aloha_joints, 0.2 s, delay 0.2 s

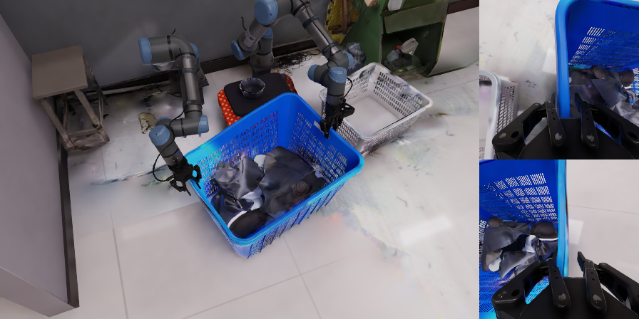R joints -101 -136 -60 -52 108 -20, 843 -445 355, 41 23 -88, 23 -96 -15, 45. L joints -75 -122 -81 -49 80 -1, 783 250 352, 34 -9 -94, 21 -96 17, 44. Camera 1612 -508 1650, -54 19 -82, 35 94 -1
[-1.315, -2.135, -1.409, -0.855, 1.399, -0.025, 0.51, -1.762, -2.366, -1.054, -0.900, 1.884, -0.341, 0.52]

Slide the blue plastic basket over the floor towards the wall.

[-1.324, -2.134, -1.409, -0.856, 1.394, -0.030, 0.51, -1.770, -2.366, -1.058, -0.899, 1.875, -0.335, 0.51]
